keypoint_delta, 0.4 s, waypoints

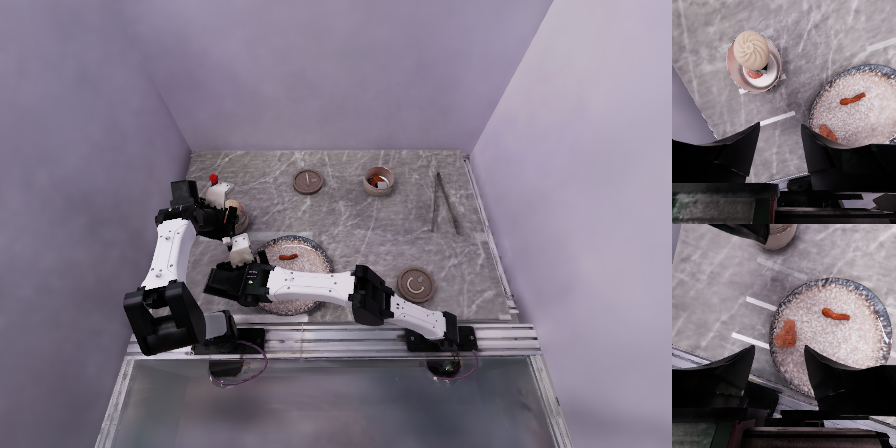R -231 852 335, -27 68 68, 93 1 36, 78. L -324 816 465, 16 83 53, 95 1 -30, 65. Camera 954, 2 86 52, 100 -2 0

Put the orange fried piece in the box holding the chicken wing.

R501503500500500501508496503 L500499500507499499498500503
